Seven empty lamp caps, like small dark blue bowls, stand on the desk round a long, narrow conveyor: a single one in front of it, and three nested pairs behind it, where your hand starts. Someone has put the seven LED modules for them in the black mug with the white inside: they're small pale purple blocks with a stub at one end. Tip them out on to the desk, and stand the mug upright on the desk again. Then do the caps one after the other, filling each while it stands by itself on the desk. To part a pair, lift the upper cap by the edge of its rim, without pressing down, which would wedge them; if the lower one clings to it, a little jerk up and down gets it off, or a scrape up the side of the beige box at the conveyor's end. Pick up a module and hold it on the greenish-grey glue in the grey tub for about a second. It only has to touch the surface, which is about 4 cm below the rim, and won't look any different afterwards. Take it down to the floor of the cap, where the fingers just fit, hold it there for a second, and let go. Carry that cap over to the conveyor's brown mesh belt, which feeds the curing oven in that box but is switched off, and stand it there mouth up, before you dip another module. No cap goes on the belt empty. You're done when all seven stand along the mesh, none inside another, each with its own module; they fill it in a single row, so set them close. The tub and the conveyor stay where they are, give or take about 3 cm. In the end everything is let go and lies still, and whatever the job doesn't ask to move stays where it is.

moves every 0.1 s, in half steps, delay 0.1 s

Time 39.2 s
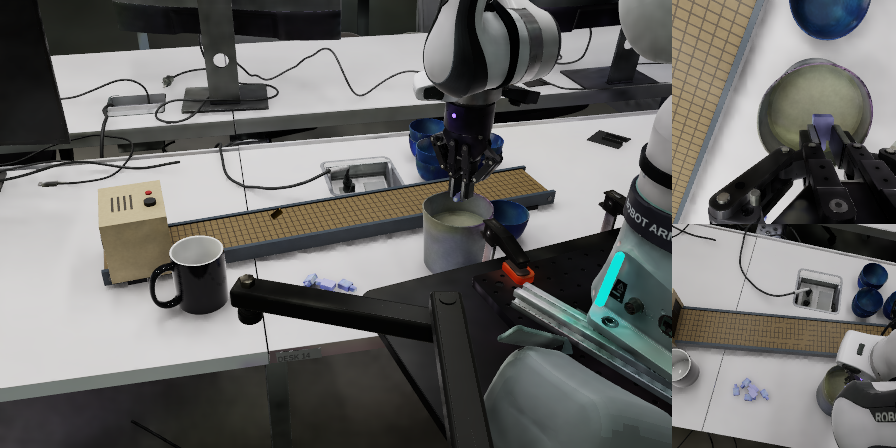C533 R550632485501600500567499426016e566467443

R496556522
R491554526
R491552526501504502490
R493548525
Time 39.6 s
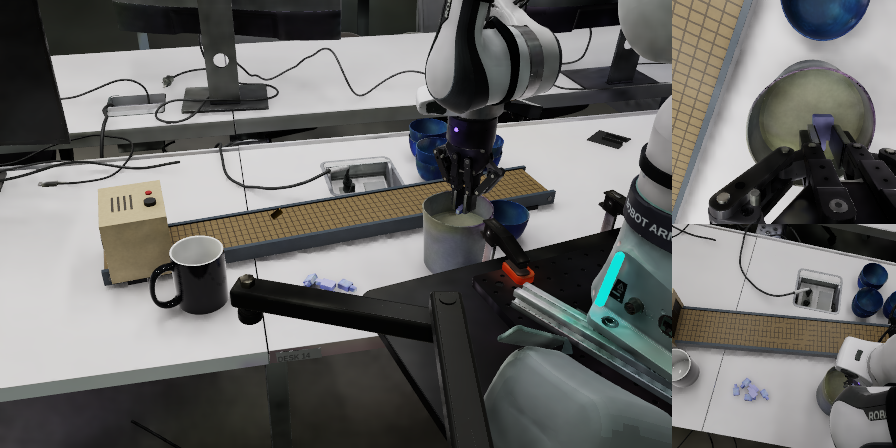C533 R551637485501600499566499425016e565471447

R492544523
R492542523
R492540523
R492540523
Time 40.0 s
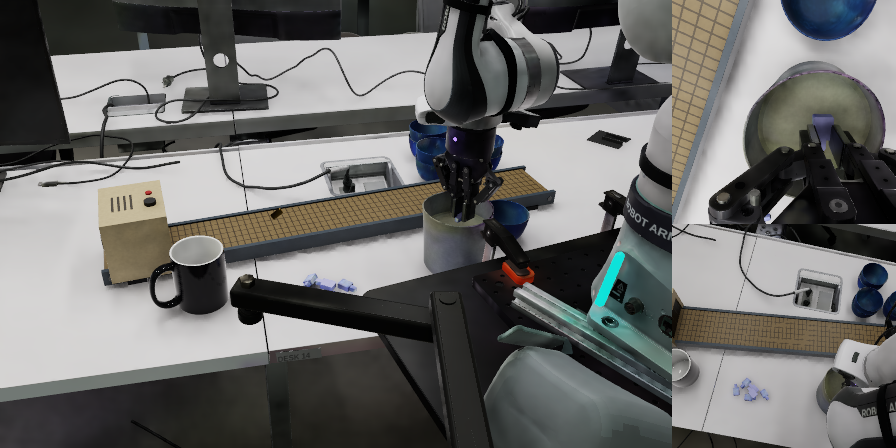C533 R551642485501600499566499425016e564475450

R492534523
R492528523
R492522523
R491520521
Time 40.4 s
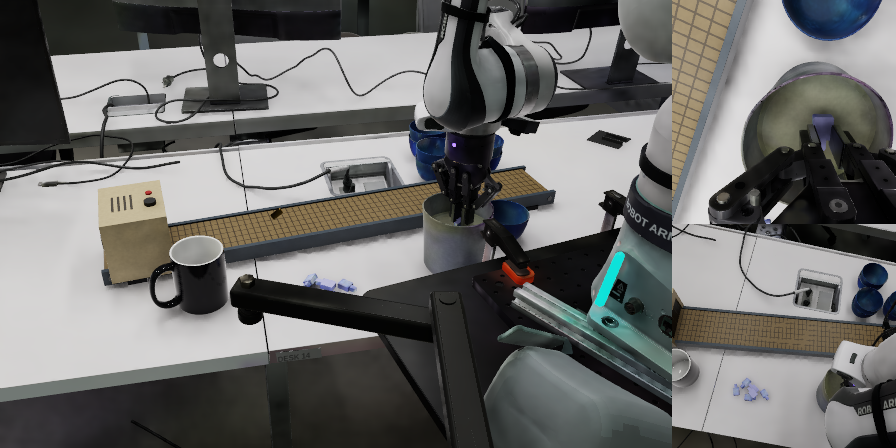C533 R551644485501600499566499425016e563477452

R493516519
R495514512
R497508505
hold
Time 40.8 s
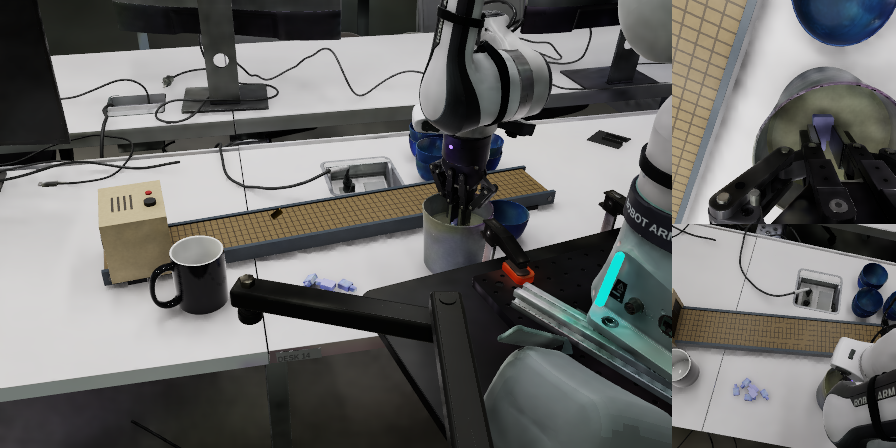C533 R550646488501600500565499424016e563479453

hold
R499504498
R499504498
R499504498
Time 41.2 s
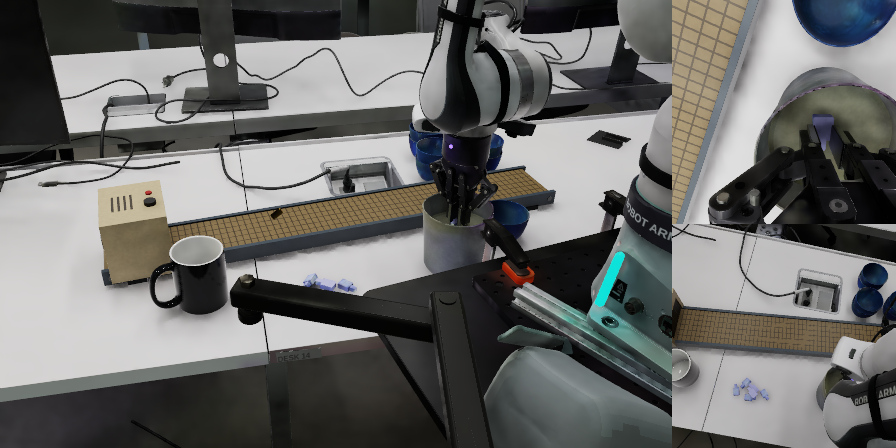C533 R550646488501600500565500424016e563479453

R499504498
R499504498
R499504498
R499504498
R499504498
R499506498
R499508498
R499508498
R499508498
R499508498
R499508498
R499508498
R499508498
R499508498
R499508498
R499508498
R499508498
R499508498
R499508498
R499508498
R499506498
R499502498
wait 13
R499464498500504500490
R500426500500506500490
R509406504500512500490
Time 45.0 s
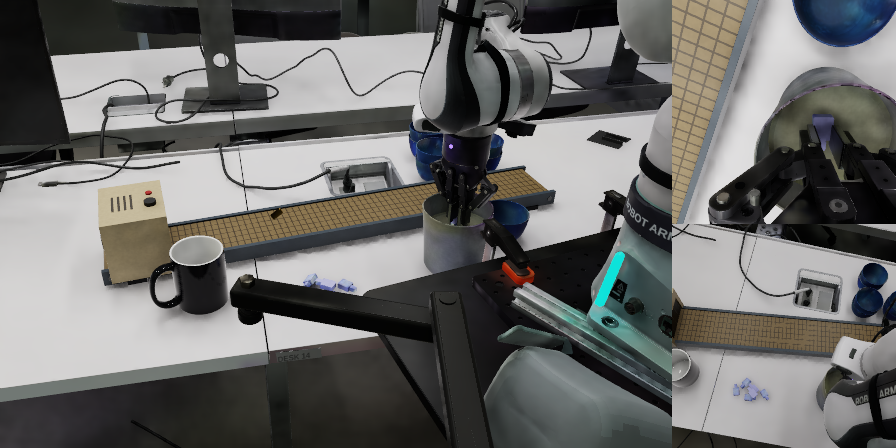C533 R550646488500600500565500424016e563479453

R518390505500516500490
R537390506498518501490
R549396505498520499490
R563414509496522499490
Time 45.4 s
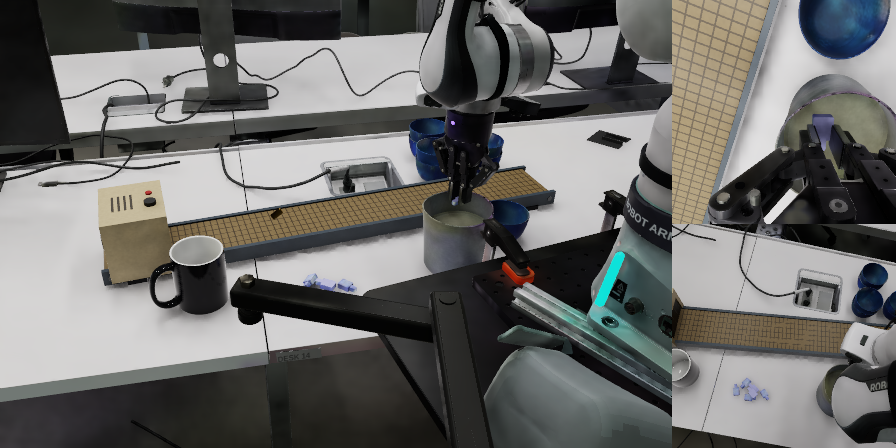C533 R551636493499600501560501420016e567472449

R570430513496522499490
R575454516498522499490
R576470520498522499490
R571494522498520499490
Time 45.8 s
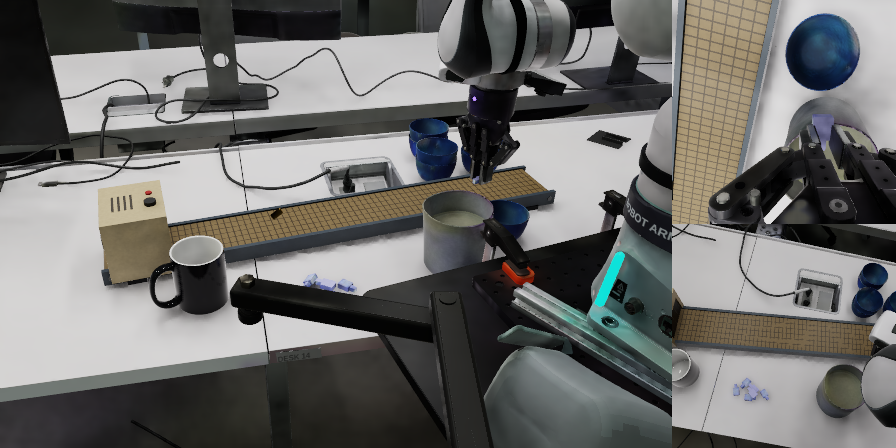C533 R561630498499600501551501414016e573468446

R565510525496520499490
R553530525496520499490
R541544522496518499490
R530544517496514499490
